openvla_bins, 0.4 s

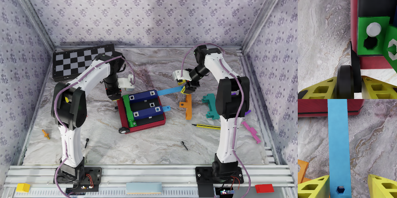R 163 -58 1038, -52 50 70, -20 -86 46, 42. L -166 -19 1017, -1 51 86, 26 84 -49, 22. Camera 953, 0 -50 -86

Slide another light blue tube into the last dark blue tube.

145 125 132 127 125 129 0 128 128 128 128 128 128 17
